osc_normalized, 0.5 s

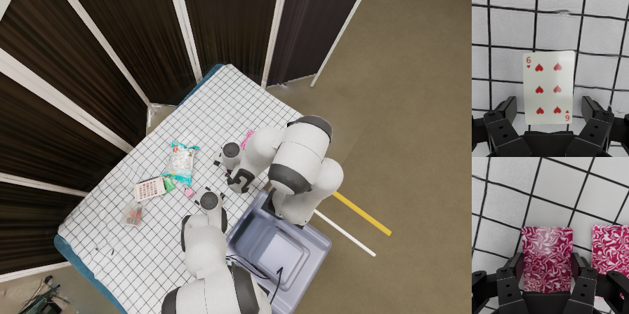R 328 -244 16, 0 0 -100, 15 -99 0, 52. L 291 -31 18, 0 0 -100, -8 -100 0, 71. Camera 161 -18 1190, 15 -24 -96, -85 -53 0

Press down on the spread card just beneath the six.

[-0.002, -0.099, 0.115, -0.011, -0.003, -0.041, 0.00, 0.000, 0.000, 0.000, 0.000, 0.000, 0.000, -0.67]
